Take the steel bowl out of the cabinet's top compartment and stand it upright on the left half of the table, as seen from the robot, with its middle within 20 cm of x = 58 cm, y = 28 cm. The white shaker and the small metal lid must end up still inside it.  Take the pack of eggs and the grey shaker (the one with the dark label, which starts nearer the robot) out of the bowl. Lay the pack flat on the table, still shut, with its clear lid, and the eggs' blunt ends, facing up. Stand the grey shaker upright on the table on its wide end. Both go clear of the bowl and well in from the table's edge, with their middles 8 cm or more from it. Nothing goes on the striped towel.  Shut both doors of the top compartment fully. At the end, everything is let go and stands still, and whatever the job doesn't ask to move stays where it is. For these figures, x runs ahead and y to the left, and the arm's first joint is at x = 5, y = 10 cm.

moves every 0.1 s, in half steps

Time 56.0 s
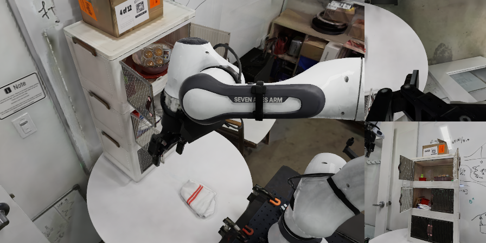C546 R488662365482596479432472432087e610589331

R502502529501508502494
R504506560499516503494
R504506560501516504500
R505508576501520504491
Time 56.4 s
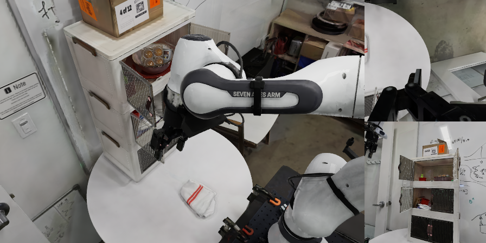C546 R489662370480596479430471435081e610588331

R504510585502522506491
R506512597502524506494
R505510576503518503500
R504510579503520503492
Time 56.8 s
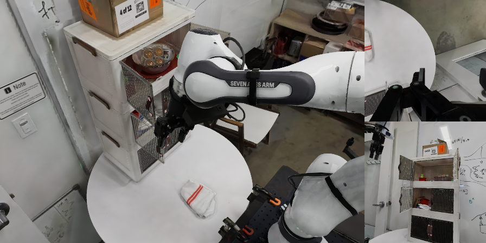C546 R490663381476595480424469443072e608588332

R503510583503520503491
R504508598504524505492
R504506579503520503500
R505506583503520503491
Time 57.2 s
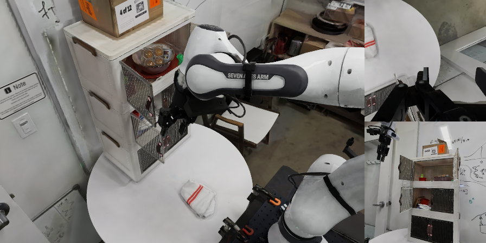C546 R491665392472594483420467450063e606587333

R502506586503522503491
R503506601503524503494
R502502580503520501500
R499502585503522501492
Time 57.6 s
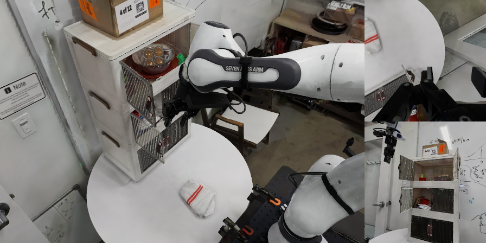C546 R492666404468594486416465459053e604587336

R499500589503524503492
R499502602503526503494
R501500582501520502500
R499502585501522502493
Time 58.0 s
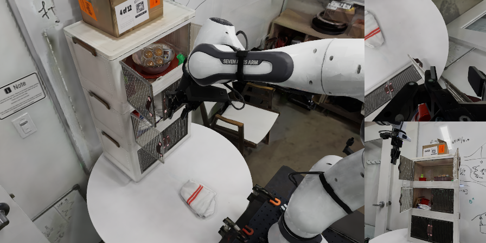C546 R493667416465593490413464467045e601586339

R498502592501524504493
R499502602502528506495
R498500581501522504500
R499500583502522506495
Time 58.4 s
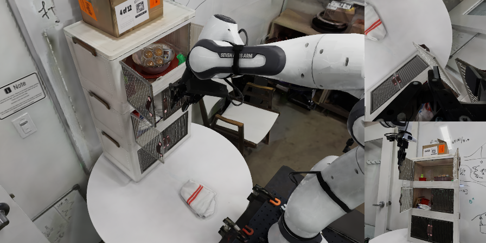C546 R495669427463593495410463476038e597586342

R496500588502526506495
R498500600503528508500
R497500579500522506500
R497500584500524506500
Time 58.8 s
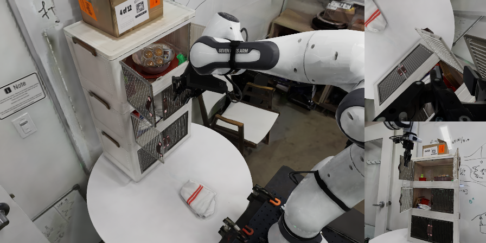C546 R496670439461592500409461485034e594586346

R497500590501526508500
R499500602503530509500
R498500581503524508500
R499502583503524508494
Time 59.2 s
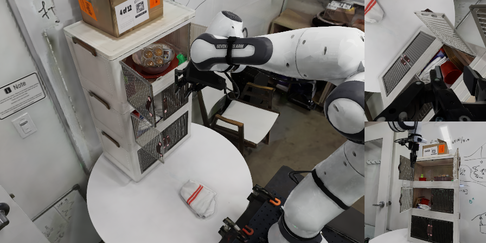C546 R497671450459591506409459495033e591586350

R499500589503526508494
R503500601503530509500
R501500582503524508500
R502502586503526508500
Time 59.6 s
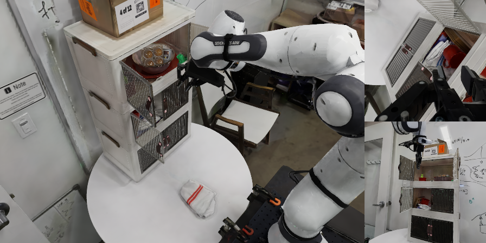C546 R499672461457590513410457504028e588586355

R501502590503528509500
R503500602506532511500
R503500582503524509500
R504502585503526509500
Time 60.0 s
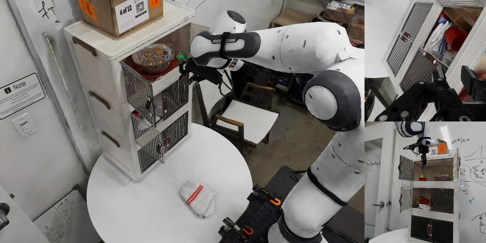C546 R500673472456588520413453514028e585587359

R504500592505528509500
R507500606506532511500
R503500583504524507500
R505502587505524509500
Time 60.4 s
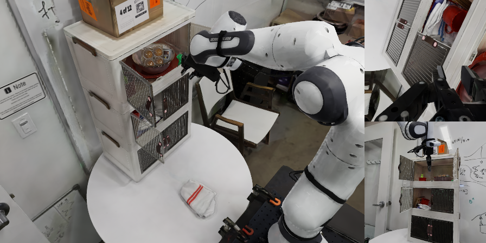C546 R502674484457586528416450523028e582589364

R505502594505528509500
R507502606506532511500
R504502585505524509500
R490502588504522507500
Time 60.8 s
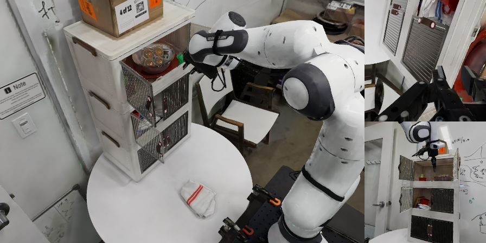C546 R504675494458584535421447530028e579591369

R477502593504520507500
R469500600504520507500
R472502584504516507500
R466502575502512506500
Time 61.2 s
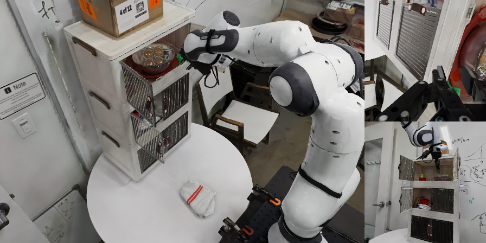C546 R501676504459582539424445535028e574594375

R464500563501508504500
R462496555501506504500
R464494548
R467496539
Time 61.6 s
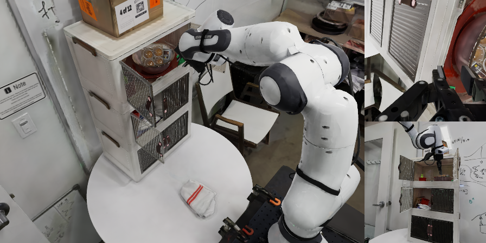C546 R497677511459581541426444537028e570598381

R471496531
R474496528
R477496525
R478496522
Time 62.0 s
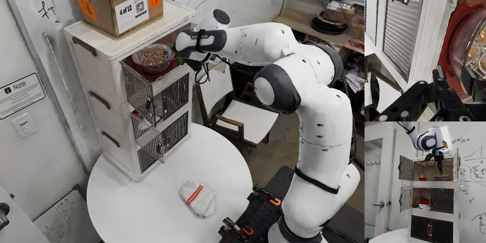C546 R494677514459581542426443537028e568600383

R477496520
R482496515
R487496511
R492496509
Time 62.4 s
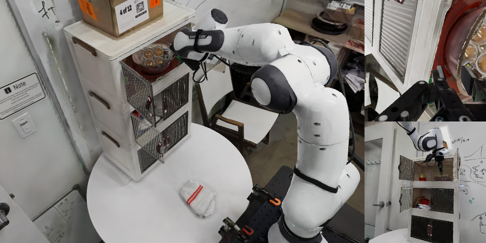C546 R492677516458581542427443537028e567601384

R494496506
R496496506
R498496505
R499498504
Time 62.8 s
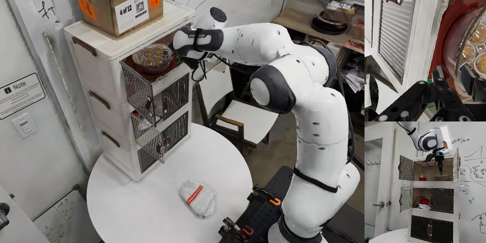C546 R491677516458581541427443537028e566602385

hold
hold
hold
hold
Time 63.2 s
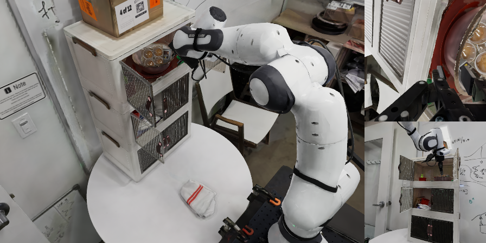C546 R491677517459581541427444538028e566602386

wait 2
R486510507
R472520518
R464534525
R462542532
R465548533
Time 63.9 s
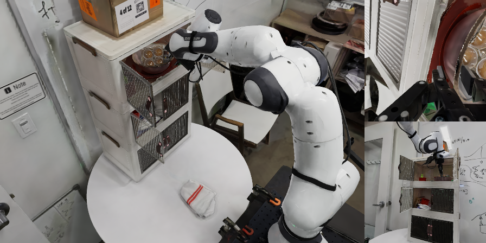C546 R488680518459582540426444538028e563605388

R467546534
R476532527
R484518520
R487506513
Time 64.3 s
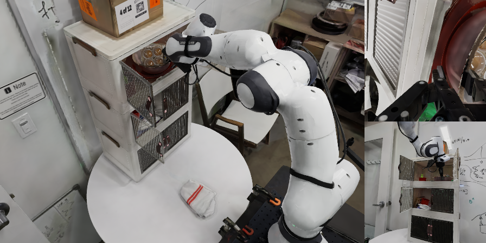C546 R485687522460582540425445538028e560610392

R492498509
R494496506501502504472
R496496506501502504472
R497498503501502504475
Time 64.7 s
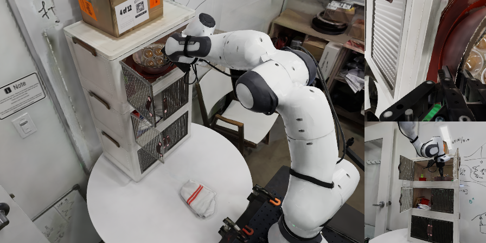C546 R484686522460582541426445538012e560610392

R499500503501500504486
R499502503501500504491
R499502503501500502491
R501502502503500501491
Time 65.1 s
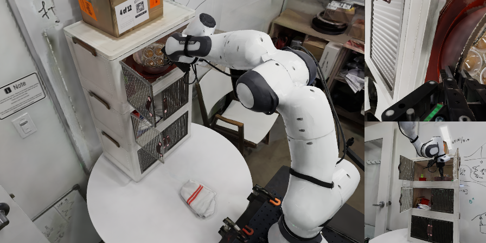C546 R484686523459582541427444538009e560610393

hold
hold
hold
R503502497
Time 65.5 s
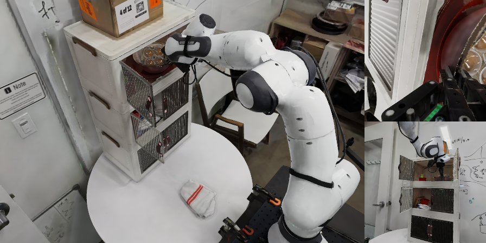C546 R483686523459581541427443538009e560611393

R504486494
R506472494
R513458487
R518444483
R527434474
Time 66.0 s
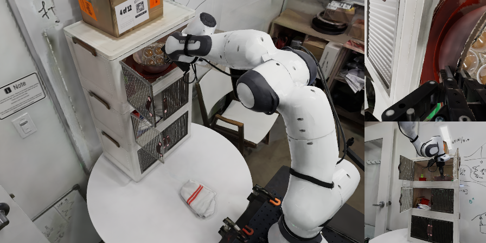C546 R484683523458580542428442538009e560610392

R536432464
R544430455
R546430448497498497491
R539446453496496495491
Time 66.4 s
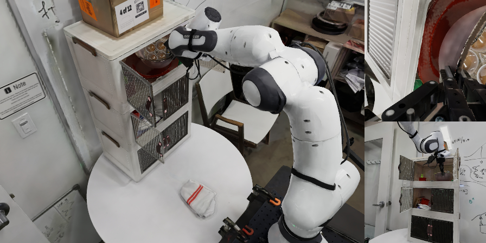C546 R487677522457579543429441538009e563606389

R531460460496496495491
R522474467496496495491
R516482473496496495491
R513484476496498495491
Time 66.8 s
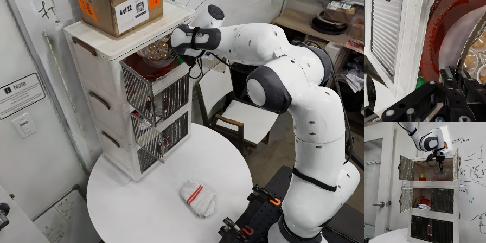C546 R489675519457580542428442538009e565603387

R514480478496498495491
R511478482
R507482485
R503490490
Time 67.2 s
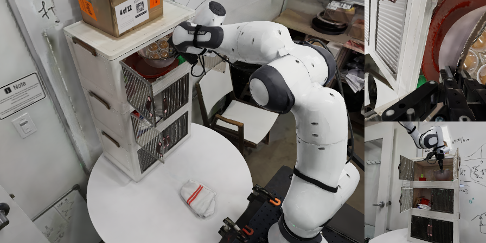C546 R490672517458581541426443537009e566602385

R501500496
R498506501
R498506505
R498504507
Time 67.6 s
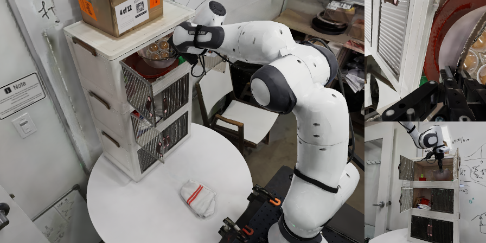C546 R491672516459582540427444538009e566601384

R498500507
R496500508
R496500508
R496500508
R496500508
R496500508
R514492487
R533484467
R553474446
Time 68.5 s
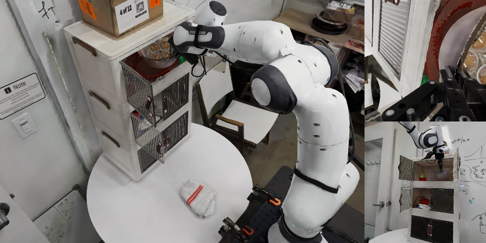C546 R492672515459582541427444539009e567600383

R567468424
R558470429
R561474420
R566480414
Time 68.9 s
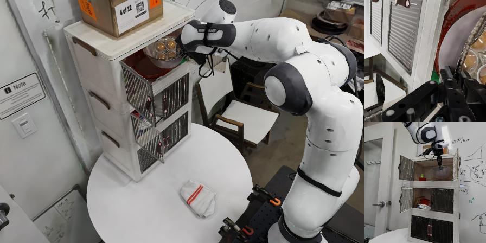C546 R499668509459582540428444540009e573595377

R556488424
R563492417504496499491
R566494414506494500491
R574496407506494500491
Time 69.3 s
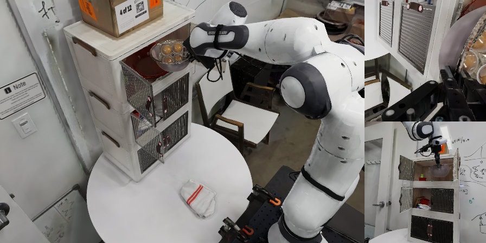C546 R507667500460582540428444541009e579591369

R561496420506494500491
R562496415504494501491
R566496414506494500491
R573496410506494500491
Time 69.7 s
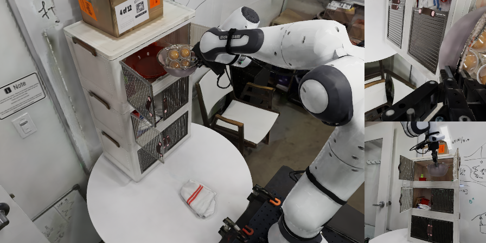C546 R515667491459582540428444541009e586588361

R560496422506494500491
R563502419506490500491
R564508417506488500491
R571514412506486500491
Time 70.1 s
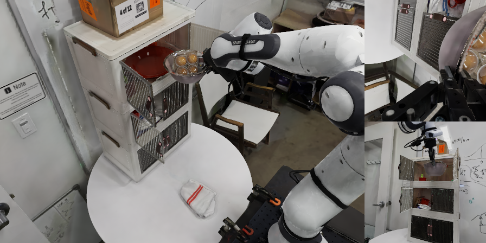C546 R523669482459582539427445540009e594586353

R559510427506488500491
R554522429506480500491
R547536429507472502491
R547548429505466502491
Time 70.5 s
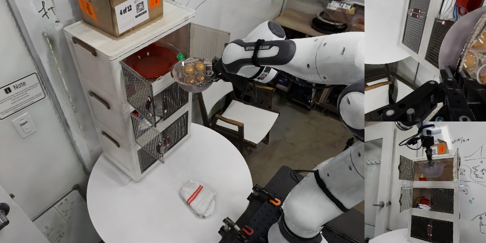C546 R531673474457583536423445533009e600586347

R534566433506458504491
R522574440504450505491
R507558451502458506491
R498560458502456506491
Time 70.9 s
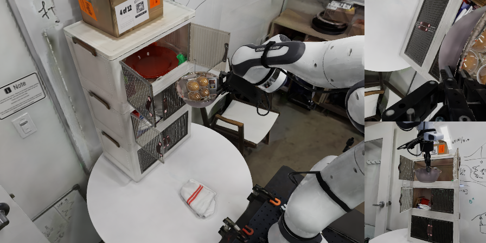C546 R536684467451583527418445518009e603586348

R494568464501454504491
R493560473501460504491
R495568472503460503491
R492574471503458503491
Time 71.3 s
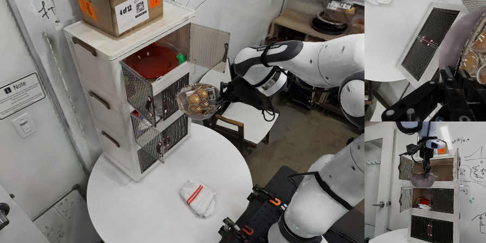C546 R537695462446583517416445503009e602587353

R490570472501460504491
R491574467501460504491
R491576467502460506491
R490578463502460506491
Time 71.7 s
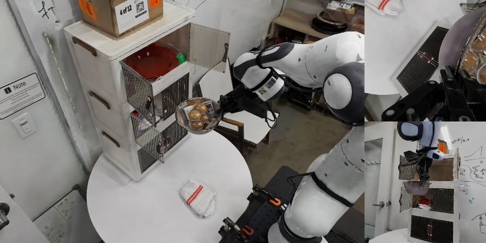C546 R537707456444583506417445488009e596587358

R490558476504470505491
R488558472504472505491
R486560467504472505491
R488568458503470508491
